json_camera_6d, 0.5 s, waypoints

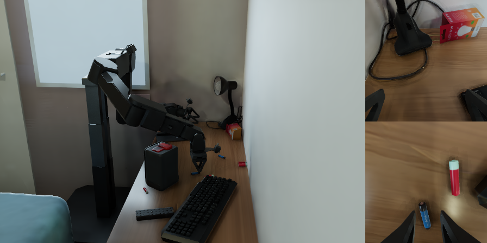R 77 218 1633, 7 93 35, 12 34 -93, 30. L 91 -14 2183, 92 39 4, -11 36 -93, 99. Camera 799, 0 -94 -34
{"right": {"position": [0.077, 0.218, 1.633], "rotation": [0.991, -0.103, 0.087, 0.117, 0.342, -0.932], "gripper": 0.030}, "left": {"position": [0.091, -0.014, 2.183], "rotation": [0.377, -0.849, -0.370, -0.111, 0.355, -0.928], "gripper": 0.099}}

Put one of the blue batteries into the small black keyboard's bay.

{"right": {"position": [0.073, 0.234, 1.643], "rotation": [0.991, -0.094, 0.099, 0.126, 0.345, -0.930], "gripper": 0.031}, "left": {"position": [0.091, -0.014, 2.183], "rotation": [0.378, -0.849, -0.370, -0.111, 0.355, -0.928], "gripper": 0.100}}
